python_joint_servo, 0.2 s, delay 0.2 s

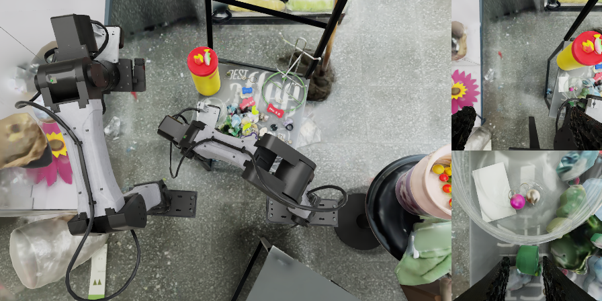R joints 64 109 68 -41 22 72, 214 85 35, 40 -6 -92, -18 -98 -1, 35. L joints 13 77 99 -84 5 10, 273 261 318, 46 2 -89, 3 -100 -1, 94. Camera -30 -17 982, 20 4 -98, 6 -100 -3
right.servo_j([1.118, 1.909, 1.188, -0.723, 0.390, 1.264])
right.gripper.move(0.035)
left.servo_j([0.227, 1.342, 1.724, -1.471, 0.089, 0.169])
left.gripper.move(0.094)

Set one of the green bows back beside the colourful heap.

right.servo_j([1.127, 1.954, 1.185, -0.708, 0.392, 1.300])
